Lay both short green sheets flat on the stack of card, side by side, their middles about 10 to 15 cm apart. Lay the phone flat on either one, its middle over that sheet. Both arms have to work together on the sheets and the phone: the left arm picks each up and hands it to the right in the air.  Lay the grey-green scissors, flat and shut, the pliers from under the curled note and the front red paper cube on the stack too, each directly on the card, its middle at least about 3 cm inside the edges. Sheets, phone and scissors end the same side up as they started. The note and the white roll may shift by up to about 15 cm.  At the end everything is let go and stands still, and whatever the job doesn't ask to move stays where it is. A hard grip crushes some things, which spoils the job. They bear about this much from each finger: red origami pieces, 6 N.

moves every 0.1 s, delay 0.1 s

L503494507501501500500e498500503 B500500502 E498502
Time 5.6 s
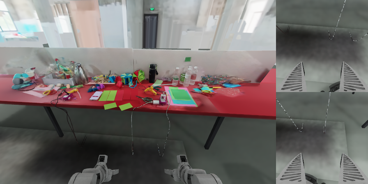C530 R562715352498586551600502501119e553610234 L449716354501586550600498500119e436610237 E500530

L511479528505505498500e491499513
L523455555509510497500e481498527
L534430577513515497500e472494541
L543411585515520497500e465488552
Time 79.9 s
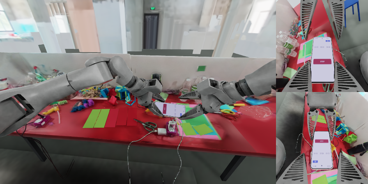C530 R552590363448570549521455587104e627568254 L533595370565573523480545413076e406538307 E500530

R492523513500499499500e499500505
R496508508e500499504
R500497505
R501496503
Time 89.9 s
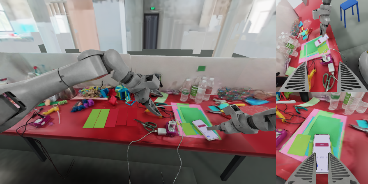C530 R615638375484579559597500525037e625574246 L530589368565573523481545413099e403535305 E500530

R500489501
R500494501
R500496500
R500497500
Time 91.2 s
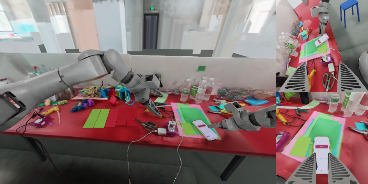C530 R615635375485579560597500525037e626573247 L529590367564573523480544413099e402537304 E500530

L488586435482505506500e494515493
L480612400474506508500e490522488
L472616370468505508500e488525484
L482566415479503504500e491516488
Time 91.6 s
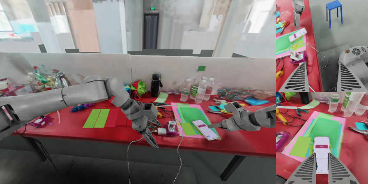C530 R615635375485579560597500525037e626573247 L522631330557582491470510405099e400542301 E500530

L479554407478502503500e490516486
L473560371471502504500e488520481
L480539405479501503500e491515486
L485521419482500501500e492512486
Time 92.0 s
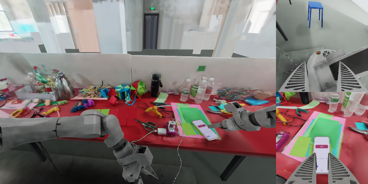C530 R615635375485579560597500525037e626573247 L513651287552576462468477408099e396549295 E500530

L485517410479499501500e492512485
L487510425483499501500e493510487
L495502471494500501500e497504494
L499500492
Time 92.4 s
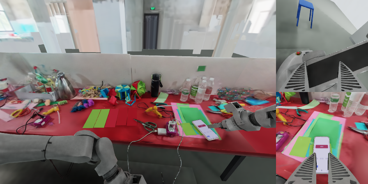C530 R615635375485579560597500525037e626573247 L509655266552570450469461413099e394552291 E500530

L500501497
L500501496
L500501497
hold
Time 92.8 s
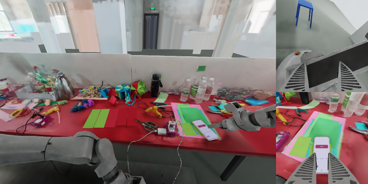C530 R615635375485579560597500525037e626573247 L509655265551569450468461414099e394552291 E500530

hold
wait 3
R496499502e500500502
R486497505500497501500e500499506
R474493510500493502500e500498513
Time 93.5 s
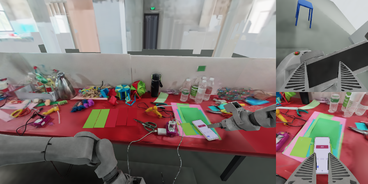C530 R612635376483579559596501527037e626572249 L509655265551569450468461414100e394553291 E500530

R464487514501491503500e500495518
R460481517501489503500e501492522
R454478516501487503500e502488525
R457472517502487502500e502485527
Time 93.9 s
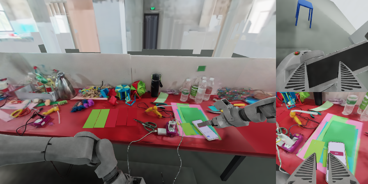C530 R594632378470579553591507542037e626570256 L509655265551569450468461414100e394553291 E500530

R459469515502487502500e503482527
R462467511501487502500e503478526
R469465507501488501500e504475523
R477464505500489501500e504474520
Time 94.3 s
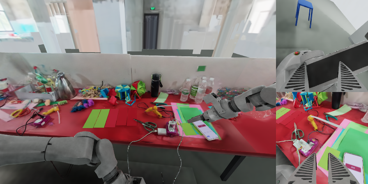C530 R579624379458579544581511557037e627563264 L509655265551569450468461414100e394553291 E500530

R482466501500491501500e504474516
R491466502501493500500e505475511
R494472498500494501500e504477508
R497474498500495501500e504480506
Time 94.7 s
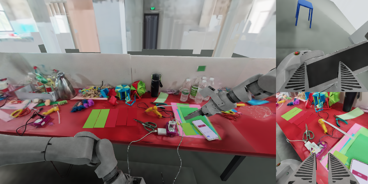C530 R572616375452580536574515566037e629554269 L509655265551569450468461414100e394553291 E500530

R499477499500497501500e503483504
R501482500500498501500e502488502
R501487502e501492501
R502493503e501496501
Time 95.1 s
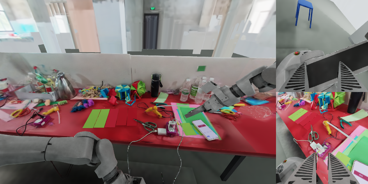C530 R572610374449580532571517568037e630549270 L509655265551569450468461414100e394553291 E500530

R502497504
R500499503
R500499502
R500499502
R500499502
hold
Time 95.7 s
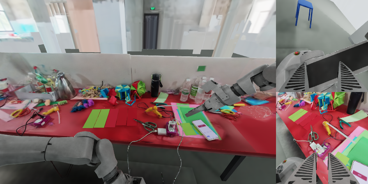C530 R572609374450580533571517568037e630549270 L509655265551569450468461414100e394553291 E500530

hold
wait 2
R497500500e500500501
R487499500500498500500e499499504
R473497498501497500500e498497507
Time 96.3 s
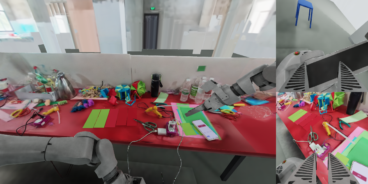C530 R571610374450580532571517569037e630548271 L509655265551569450468461414100e394553291 E500530

R461492497502496499500e498494510
R454493491502495498500e497491513
R450490487502493497500e496488515
R451490481502493495500e496485516
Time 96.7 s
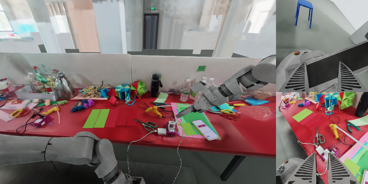C530 R553610370449581530567515573037e629545275 L509655265551569450468461414100e394553291 E500530

R455490475502492494500e496482516
R462492470501492492500e496479514
R471494467501492491500e496477513
R481493468502492490500e497477510
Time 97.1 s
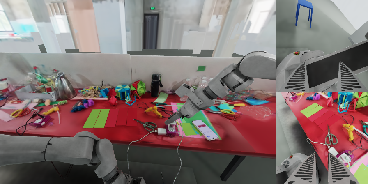C530 R537610357454585524560510579037e627539280 L509655265551569450468461414100e394553291 E500530

R489496468502493490500e498479507
R496498472502495491500e499481504
R500499478502496493500e499485502
R502498488501497495500e499490502
